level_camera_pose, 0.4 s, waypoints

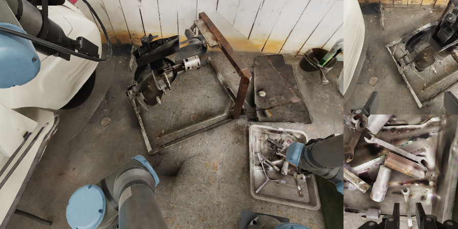R 549 876 166, -5 100 -6, 99 4 -15, 25. L -279 342 393, 9 89 45, 99 -2 -14, 88. Camera 944, -6 87 49, 100 7 0
R637719291495600494599504485025 L430585348509589545599498486088

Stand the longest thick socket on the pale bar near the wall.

R639704314480597485588511454034
